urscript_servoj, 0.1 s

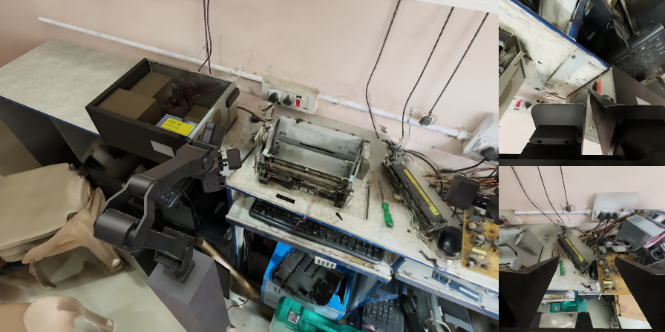R joints -1 69 73 -44 -1 1, 349 -313 297, 77 0 -63, -1 -100 -2, 86. L joints 3 70 40 -24 -15 153, 308 370 110, 55 28 -78, -54 84 -8, 2. Camera -191 -3 844, 57 27 -78, 43 -90 -1
servoj([-0.0140, 1.2015, 1.2816, -0.7658, -0.0154, 0.0090]) # right
rq_move(0) # right
servoj([0.0513, 1.2264, 0.6969, -0.4188, -0.2555, 2.6786]) # left
rq_move(248) # left

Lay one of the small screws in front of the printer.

servoj([-0.0886, 1.3335, 0.7144, -0.3619, -0.2703, 2.6657]) # left
rq_move(255) # left
